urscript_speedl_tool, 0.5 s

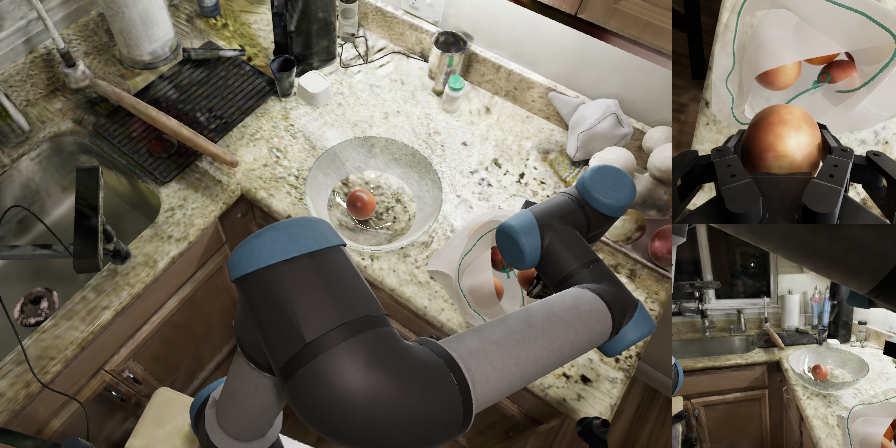R 375 877 410, -1 100 0, 33 0 94, 62. Camera 1010, 0 86 51, 100 0 0

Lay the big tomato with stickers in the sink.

speedl(in_tool([0.000, -0.001, -0.004, 0.00, 0.00, 0.00]), a=5)
rq_move(69)
